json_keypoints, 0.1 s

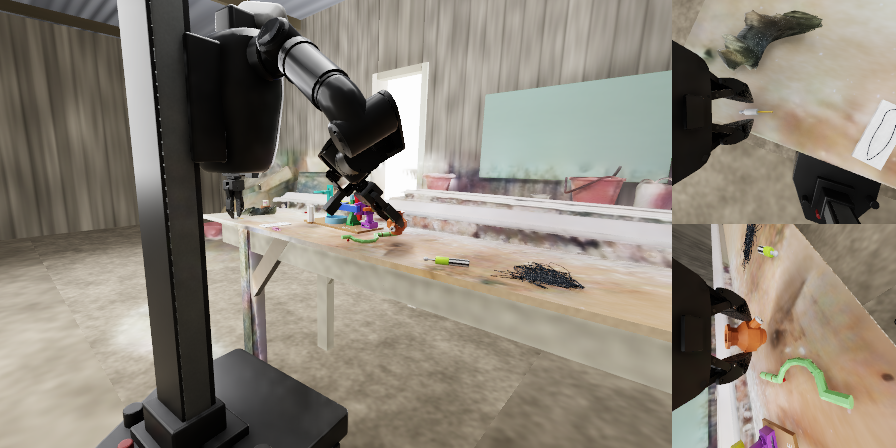R 349 -330 70, 59 -39 -70, 55 83 0, 58. L 316 477 16, 0 0 -100, -97 -23 0, 32. Camera -577 -840 258, 76 62 -18, 63 -77 0
{"right": {"points": [277.3, -282.5, 153.8, 327.1, -362.2, 69.5, 370.3, -297.2, 69.7]}, "left": {"points": [315.1, 477.5, 135.9, 290.5, 471.2, 15.8, 340.7, 483.2, 16.0]}}

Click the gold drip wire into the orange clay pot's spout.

{"right": {"points": [277.2, -282.4, 153.6, 330.9, -356.3, 69.4, 366.4, -302.8, 69.6]}, "left": {"points": [314.3, 476.5, 133.7, 289.5, 470.0, 13.7, 339.2, 481.9, 13.7]}}
